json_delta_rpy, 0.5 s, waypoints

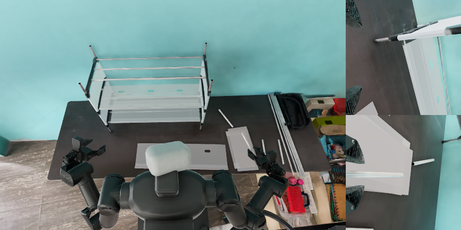R 343 -554 23, 82 25 -52, 30 -96 0, 36. L 372 435 175, 73 -34 -59, -41 -91 2, 92. Camera -129 -34 1360, 50 0 -87, -3 -100 -2

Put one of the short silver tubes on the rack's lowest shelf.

{"right": {"position": {"x": 3.0, "y": 0.2, "z": -6.7}, "rotation": {"roll": 0.0, "pitch": -0.2, "yaw": -0.4}, "grip": 0.00}}
